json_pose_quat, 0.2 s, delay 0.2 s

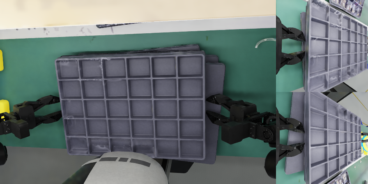R 151 -234 74, 0 66 -75, 100 0 -1, 34. L 148 279 73, 1 -60 -80, -100 -1 0, 34. Camera 453 -205 989, -26 21 -94, -6 -98 -20
{"right": {"position": [0.151, -0.234, 0.074], "rotation": [0.251, -0.663, -0.659, -0.249], "gripper": 0.034}, "left": {"position": [0.148, 0.279, 0.073], "rotation": [0.222, 0.672, -0.669, 0.226], "gripper": 0.034}}

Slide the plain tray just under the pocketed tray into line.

{"right": {"position": [0.127, -0.251, 0.078], "rotation": [0.252, -0.674, -0.643, -0.262], "gripper": 0.033}, "left": {"position": [0.144, 0.245, 0.075], "rotation": [0.233, 0.653, -0.684, 0.225], "gripper": 0.033}}
